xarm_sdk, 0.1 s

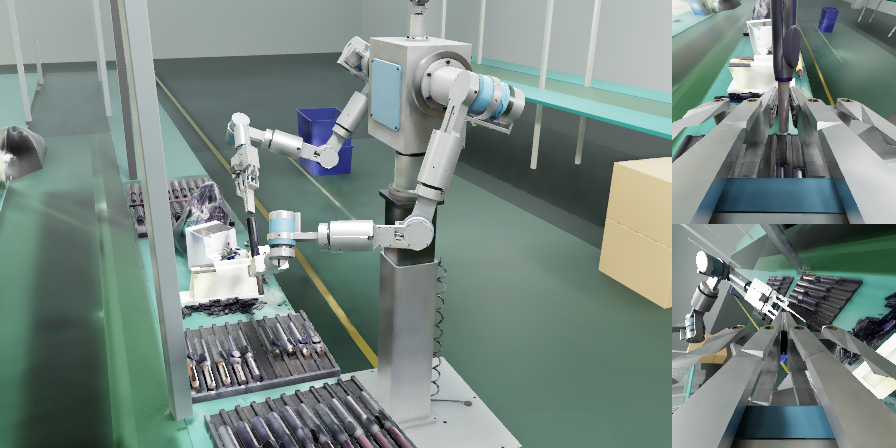R 460 -63 312, 10 84 -54, 54 -50 -68, 0. L 462 45 161, -1 -86 -50, -100 1 1, 15. Base. Camera 776 1717 920, -29 -89 -34, -95 31 0
right.set_servo_cartesian([460.1, -62.8, 312.3, -128.3, -30.1, 14.8])
right.set_gripper_position(0)
left.set_servo_cartesian([462.5, 45.1, 161.0, 179.0, -59.7, -89.5])
left.set_gripper_position(138)
base.move(0.0, 0.0, 0.0)

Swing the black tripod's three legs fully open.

right.set_servo_cartesian([466.7, -56.8, 312.4, -128.4, -30.4, 14.9])
left.set_servo_cartesian([462.4, 45.2, 160.9, 179.0, -59.6, -89.6])
left.set_gripper_position(0)
